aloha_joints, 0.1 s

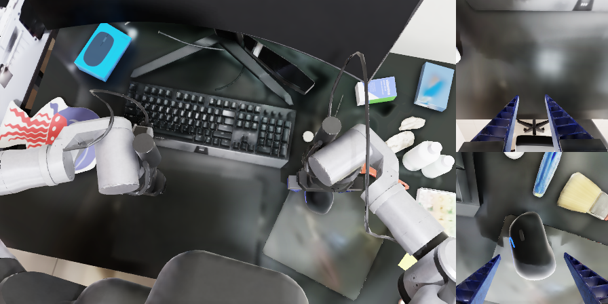R joints -60 -42 61 -81 -66 80 -54, 379 -178 34, 0 0 -100, 24 -97 0, 102. L joints -40 65 -46 -126 66 90 20, 261 216 107, 1 -1 -100, 10 -99 1, 45. Camera 142 -13 1121, 24 6 -97, 26 -97 0
[-0.701, 1.131, -0.801, -2.196, 1.154, 1.573, 0.343, 0.43, -1.047, -0.739, 1.069, -1.416, -1.160, 1.404, -0.942, 0.99]

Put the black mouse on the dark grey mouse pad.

[-0.701, 1.131, -0.801, -2.196, 1.154, 1.573, 0.343, 0.43, -1.041, -0.728, 1.075, -1.396, -1.153, 1.392, -0.951, 1.00]
